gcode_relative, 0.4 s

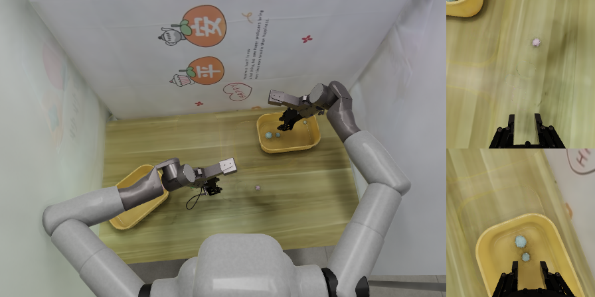R 574 -238 118, 13 39 -91, 95 -32 0, 33. L 358 30 90, 9 -44 -89, -98 -19 -1, 30. Camera 43 16 1201, 38 -2 -92, -8 -100 -2

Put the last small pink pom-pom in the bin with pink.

T1 G91 G1 X0.0 Y0.0 Z0.0 A0.0 B0.0 C0.0 S32.9
T2 G91 G1 X0.5 Y-102.5 Z-18.0 A-2.2 B-0.2 C4.5 S31.3
